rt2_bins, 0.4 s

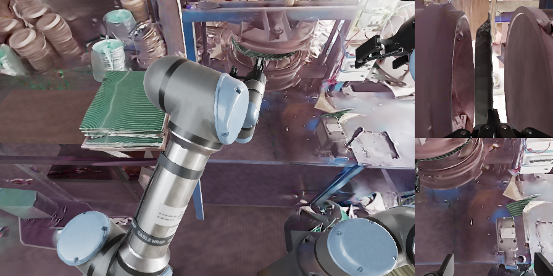R 376 -374 439, 46 0 -89, -1 -100 -1, 88. L 656 -156 259, 97 -26 0, 0 0 100, 2. Camera -108 14 783, 59 4 -81, 4 -100 -2

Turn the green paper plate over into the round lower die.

0 128 128 128 128 128 128 0 128 127 116 133 142 128 211
